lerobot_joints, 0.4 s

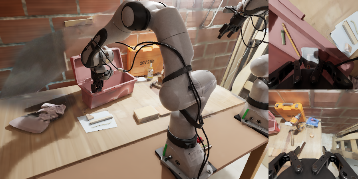R joints -5 -62 -6 -159 -1 124 -9, 353 -337 384, 48 1 -87, -1 -100 -1, 90. L joints 10 31 5 -108 4 136 143, 598 461 46, -7 8 -99, -74 66 10, 60. Camera -408 725 633, 78 -41 -48, -47 -88 0
{"right_j1.pos": -4.7, "right_j2.pos": -62.5, "right_j3.pos": -6.2, "right_j4.pos": -158.7, "right_j5.pos": -0.7, "right_j6.pos": 124.3, "right_j7.pos": -8.7, "right_grip.pos": 100, "left_j1.pos": 10.3, "left_j2.pos": 30.9, "left_j3.pos": 5.5, "left_j4.pos": -107.8, "left_j5.pos": 3.9, "left_j6.pos": 136.4, "left_j7.pos": 143.5, "left_grip.pos": 67}

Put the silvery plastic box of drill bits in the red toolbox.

{"right_j1.pos": -4.7, "right_j2.pos": -62.5, "right_j3.pos": -6.2, "right_j4.pos": -158.7, "right_j5.pos": -0.7, "right_j6.pos": 124.3, "right_j7.pos": -8.7, "right_grip.pos": 100, "left_j1.pos": 10.8, "left_j2.pos": 32.0, "left_j3.pos": 5.1, "left_j4.pos": -109.1, "left_j5.pos": 2.7, "left_j6.pos": 139.9, "left_j7.pos": 142.9, "left_grip.pos": 22}
